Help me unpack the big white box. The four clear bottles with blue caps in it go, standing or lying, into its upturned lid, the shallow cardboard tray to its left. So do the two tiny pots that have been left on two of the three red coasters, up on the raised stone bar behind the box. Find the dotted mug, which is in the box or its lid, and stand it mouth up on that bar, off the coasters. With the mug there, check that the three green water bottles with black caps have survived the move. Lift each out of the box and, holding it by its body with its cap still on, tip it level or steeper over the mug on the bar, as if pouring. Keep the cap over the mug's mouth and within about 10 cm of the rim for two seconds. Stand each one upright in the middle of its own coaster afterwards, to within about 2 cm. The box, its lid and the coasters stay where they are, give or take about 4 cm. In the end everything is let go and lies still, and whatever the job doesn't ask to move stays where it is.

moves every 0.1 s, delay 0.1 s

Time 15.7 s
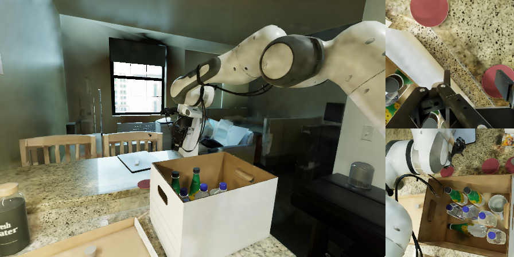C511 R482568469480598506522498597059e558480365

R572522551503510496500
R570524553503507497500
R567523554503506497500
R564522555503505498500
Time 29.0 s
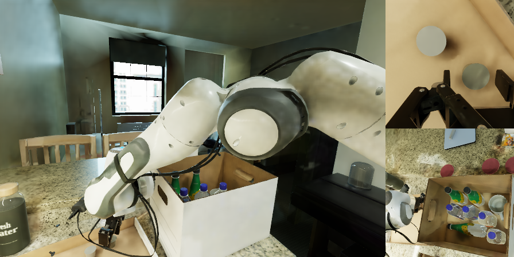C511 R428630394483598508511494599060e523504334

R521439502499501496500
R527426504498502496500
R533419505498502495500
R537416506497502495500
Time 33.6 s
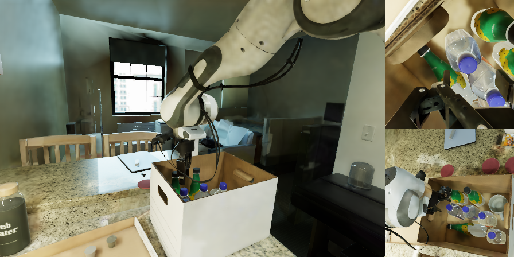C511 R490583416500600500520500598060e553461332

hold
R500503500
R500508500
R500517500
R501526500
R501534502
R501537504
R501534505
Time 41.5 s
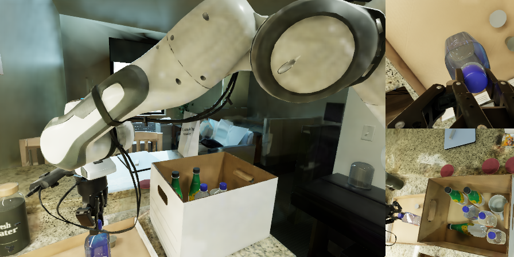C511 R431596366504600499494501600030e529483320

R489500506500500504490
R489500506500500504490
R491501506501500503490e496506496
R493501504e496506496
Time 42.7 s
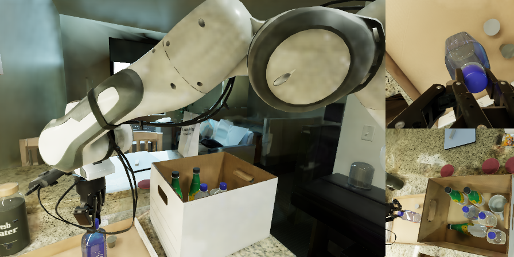C511 R428596368500600500494500600030e528485319

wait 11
R501499499499500500530
R501499499499500500530
R501499499499500500530
R501499499499500500521
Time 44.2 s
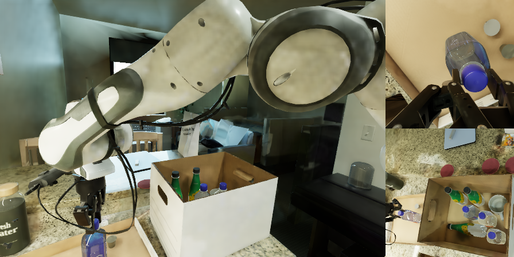C511 R428596368500600500494500600044e528485319

R502497499499500499512
R503495499
R507486502
R511477506
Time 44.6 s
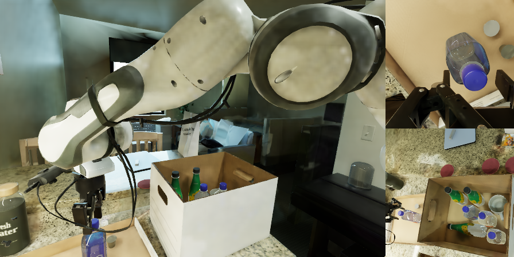C511 R428595368500600500494500600060e528485319

R522465514e516475496
R532458520e522467496
R546454526500501499500
R556453527
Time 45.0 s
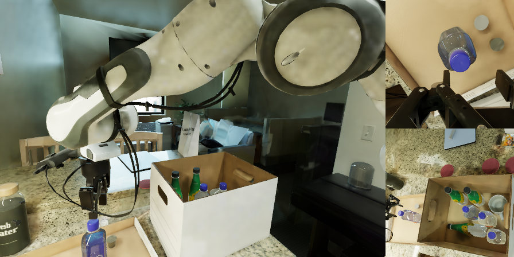C511 R431584373499600500493500600060e532479320

R565454529500502498500
R570456530500502498500
R573463532500503497500
R574469532500504498500
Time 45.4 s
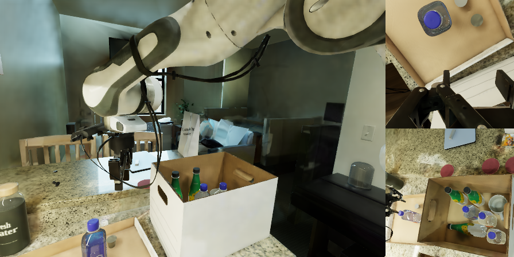C511 R446570385498600499496501600060e542468321

R575480535500506498500
R576488537500508498500
R576498540500509498500
R575506543501509498500
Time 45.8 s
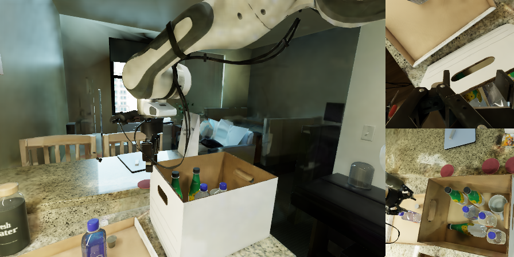C511 R466562397499600498504502600060e553459323

R572514544502509499500
R570519545502508499500
R567525543502506499500
R564529542502505499500e513497516
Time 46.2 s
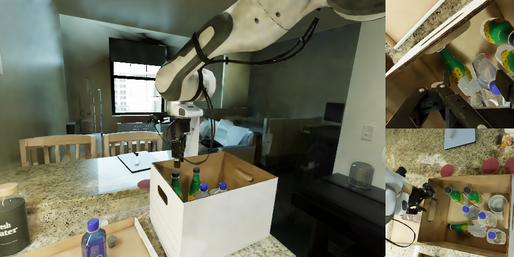C511 R487565411500600497514503599060e559456327

R555533537502504500500e507501516
R548536532502503500500
R534535523
R522535517
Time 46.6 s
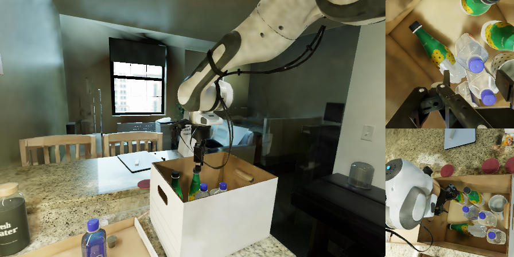C511 R505573423500600498518502598060e562456332

R510530511
R503526508
R500519506
R499513505
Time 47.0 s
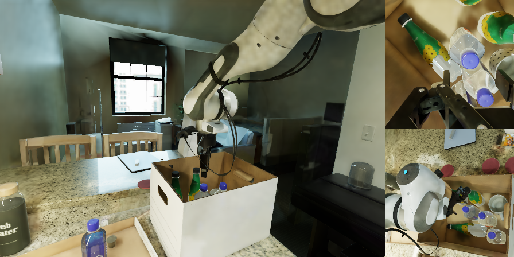C511 R510580425500600498519502598060e560457334

R499509505
R500507505
R500506505
R501506504
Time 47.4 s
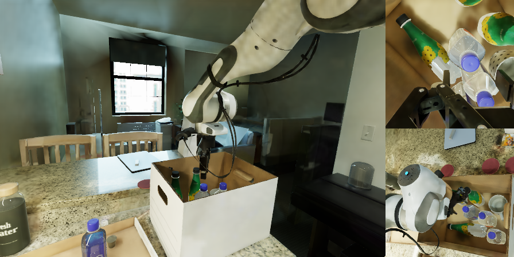C511 R509581425500600498518502598060e559458334

R501505502
R500503501
hold
hold
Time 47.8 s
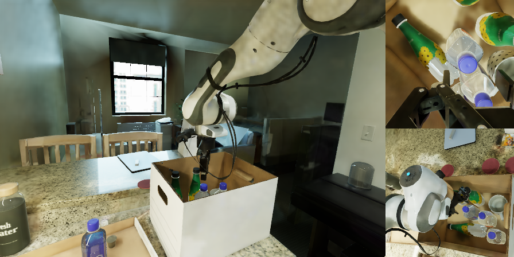C511 R510583426501600499518501598060e558459335

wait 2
R500504500
R500508500500501500500
R500518500
R501526500
R501531500
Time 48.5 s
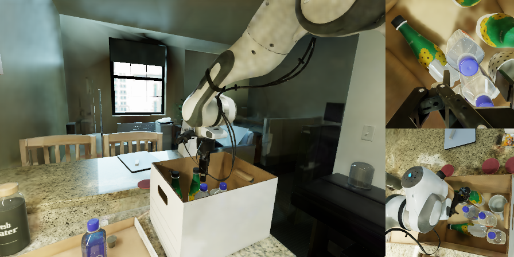C511 R509585426500600499519501598060e557460335

R502533501
R501529501
R501523501
R500514501
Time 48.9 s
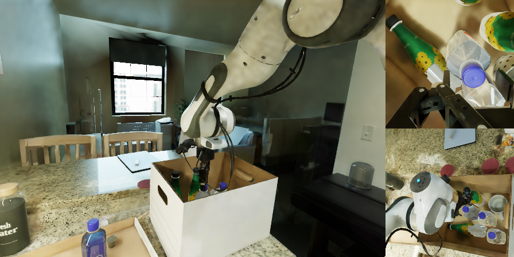C511 R510594426500600499519501598060e553463337

R500506502
R499501502
R499499502
R498499501
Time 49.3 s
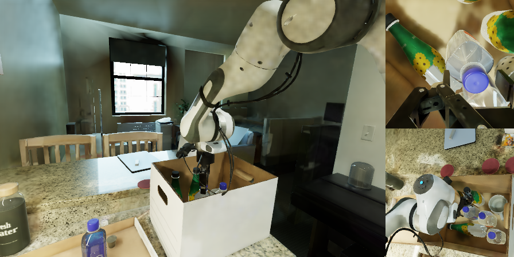C511 R510597426501600499519500598060e552464338

R498499501
R498499501
R498499501
R499499501
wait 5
R500500500500500500460
R500500500500500500460
R500500500500500500460
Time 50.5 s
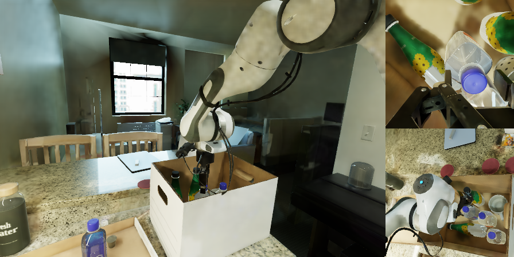C511 R510597426500600500519500598057e552464338

R500500500500500500460
R500500500500500500464
R500500499500500500470
R500500499500500500470
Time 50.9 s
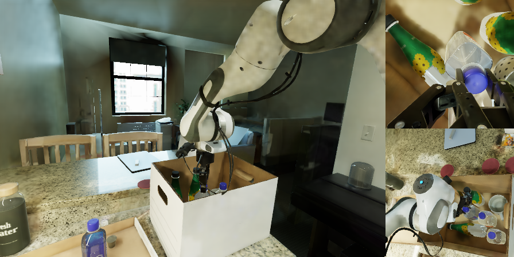C511 R510597426500600500519500598031e552464338

R500500500500500500470
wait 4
R500495499
R500491499
R497478497
R496466494
R492447487
R491433481
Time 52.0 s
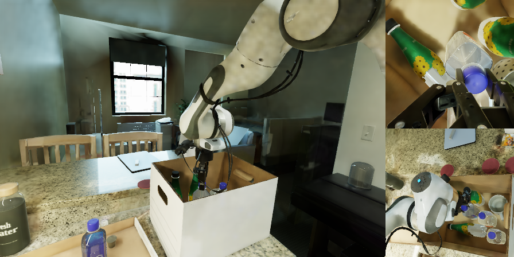C511 R508593427499600500518500598030e554463337

R487421474
R485416469
R484414466499501498490
R484415465
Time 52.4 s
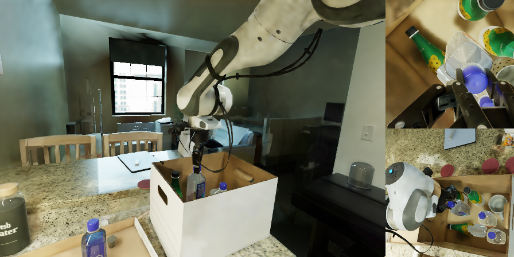C511 R501572422498600500517500599030e562456332

R485416466
R486418468500501497490
R486420469500501497490
R486421470501501497490
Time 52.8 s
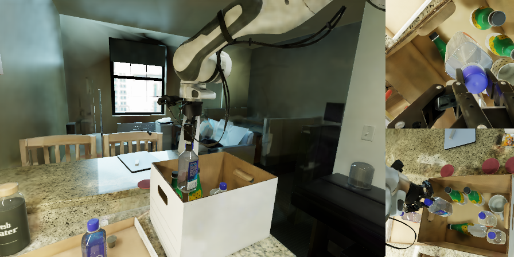C511 R494550413498600499516501599030e572450327

R482430468501500497490
R479439465501499496490
R473457458501497496490
R469472454502496496490
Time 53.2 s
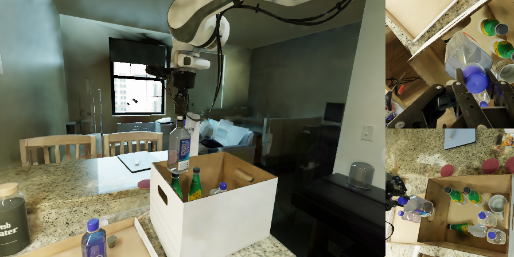C511 R485525402496600498512502599030e577448324

R463493448502494495490
R461507444503492495490
R460523446503492495490
R460534450503493496490
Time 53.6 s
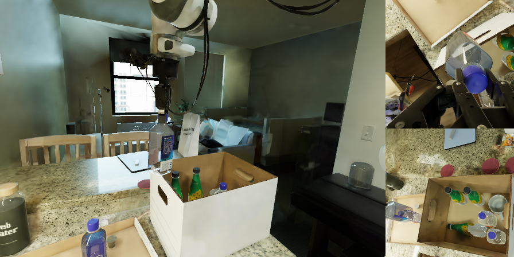C511 R472522384497600497502503600030e575448322

R461547459503495497490
R463557464503497498490
R467568468
R470574470
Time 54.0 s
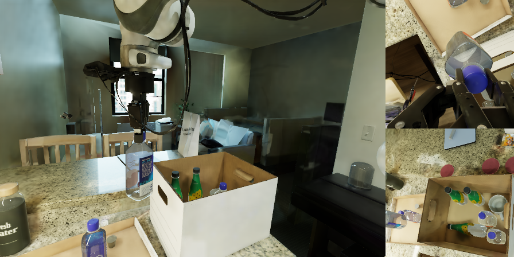C511 R460534370499600499494501600030e567451319

R472577471501502499490
R473578472
R473578472
R473577472502502500490
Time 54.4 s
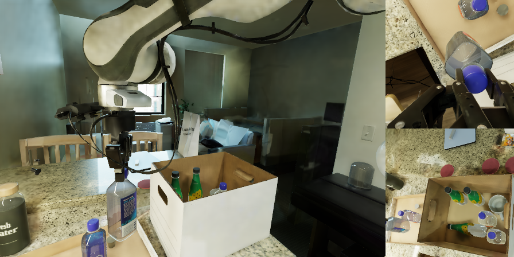C511 R451557360500600498492502600030e556456316

R475573475
R477568478
R482558484
R485549489
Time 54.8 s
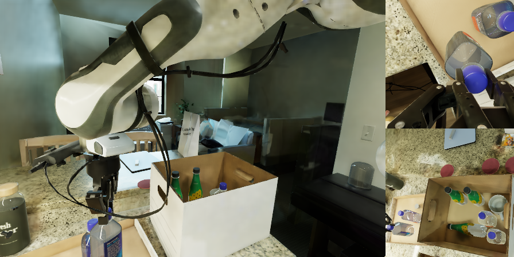C511 R444579352500600498492502600030e546463313

R488537495
R490528498
R492520500
R494515501
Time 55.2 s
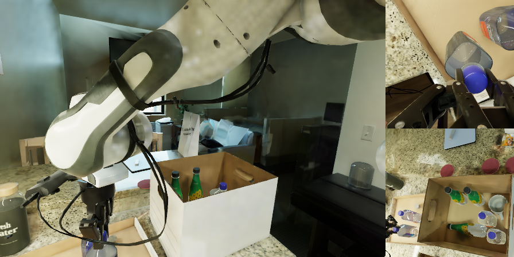C511 R442592350501600499492501600030e540469312

R495510501e492509491
R495508501e492508489
R495506502
R495504502
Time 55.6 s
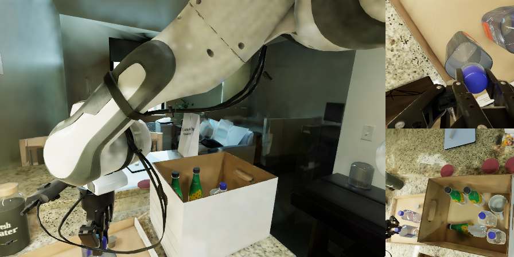C511 R442595349500600498494502600030e538471311

R496502502
R496501503
R497500503
R497500502
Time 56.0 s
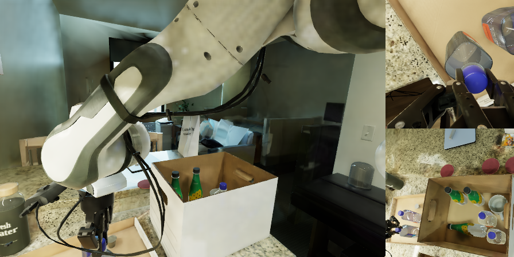C511 R441596349500600498494502600030e537472310

R498501501
hold
hold
hold
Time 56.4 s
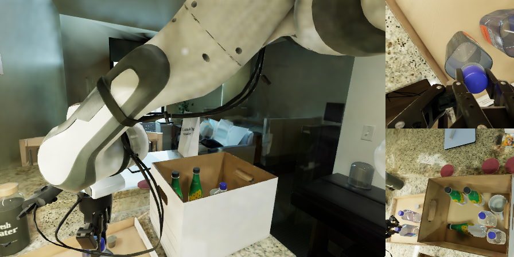C511 R441596350500600500494500600030e537472309

hold
hold
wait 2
R500499500499500500530
R500499500500500500530
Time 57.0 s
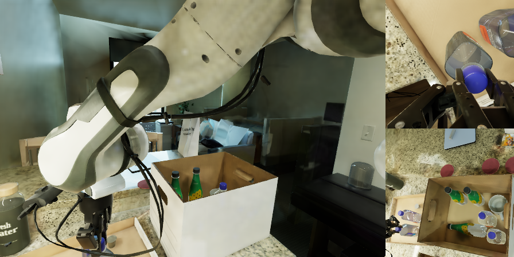C511 R441596350500600500494500600030e537472309

R500498500500499500530
R501498500500499500521
R501495500500499500512
R502491500e502498494
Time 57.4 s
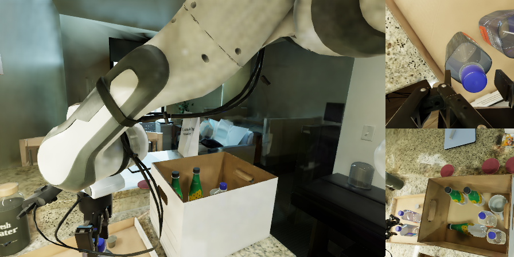C511 R440596350500600500494500600059e537472309

R506482504e507492495
R511473507
R523463514
R533453520498499498500
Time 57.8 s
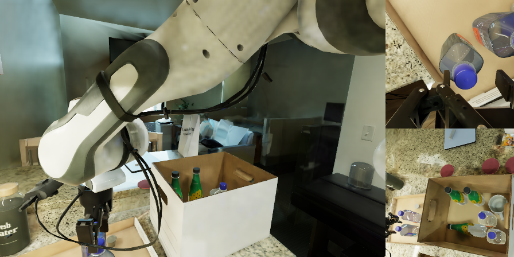C511 R440592353498600502494498600060e538471308

R547447530497498497500
R558445536498497497500
R566447540498496497500
R571451541497495498500
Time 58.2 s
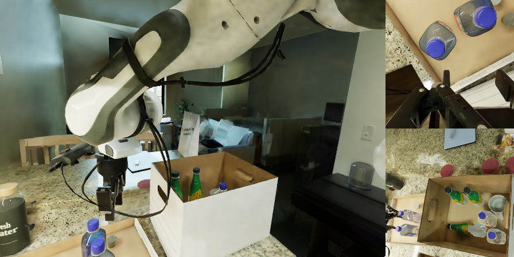C511 R446580362498600502493498600060e543465310

R574458542497492498500
R575464542497489498500
R576475542497487498500
R577483542497486498500
